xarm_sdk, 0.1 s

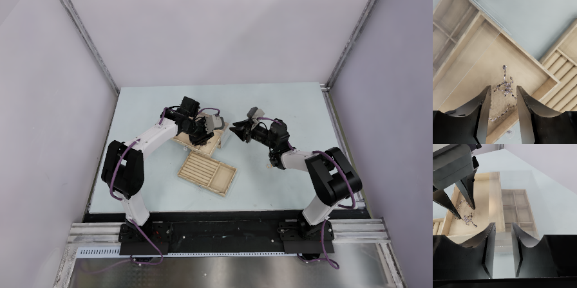R 371 -45 187, 54 84 1, 84 -54 6, 20. L 359 78 116, 22 -55 -81, -97 -21 -12, 31. Camera -177 4 972, 51 2 -86, -1 -100 -3
right.set_servo_cartesian([371.4, -44.8, 187.2, 78.0, -86.6, 159.0])
right.set_gripper_position(194)
left.set_servo_cartesian([359.0, 77.7, 115.9, -171.3, -35.2, -82.6])
left.set_gripper_position(306)

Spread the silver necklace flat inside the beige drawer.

right.set_servo_cartesian([371.5, -44.8, 187.3, 77.7, -86.6, 159.2])
right.set_gripper_position(200)
left.set_servo_cartesian([360.4, 77.5, 93.3, -173.5, -33.5, -81.3])
left.set_gripper_position(302)
